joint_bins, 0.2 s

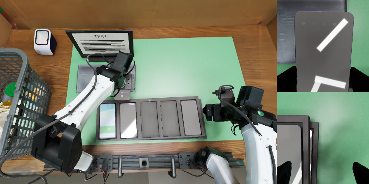R joints -23 61 43 -57 -9 -24, 209 -310 115, 33 1 -94, 3 -100 0, 88. L joints -25 100 72 -45 -6 -24, 354 98 102, 32 -4 -95, -4 -100 3, 76. Camera 66 32 791, 33 -1 -94, -3 -100 0

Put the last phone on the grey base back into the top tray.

129 128 128 128 128 129 237 112 126 126 126 123 112 172
